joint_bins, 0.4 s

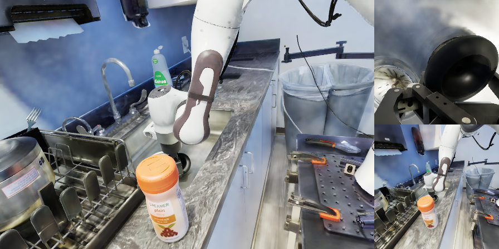R joints 1 45 -4 -113 -21 162 -21, 615 -27 19, 10 -14 -99, -61 77 -17, 83. Camera 267 524 542, 39 -80 -46, -92 -36 -15

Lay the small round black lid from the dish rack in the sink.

125 127 130 127 129 127 126 255
